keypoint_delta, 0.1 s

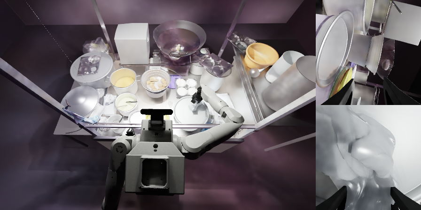R 378 1321 769, -9 99 -11, -74 1 67, 51. L -291 1343 480, 2 15 99, -17 -97 15, 38. Camera 1553, -2 87 49, 100 2 0

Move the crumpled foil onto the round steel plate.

R484469498494502507502499502 L500500500500496501501504500
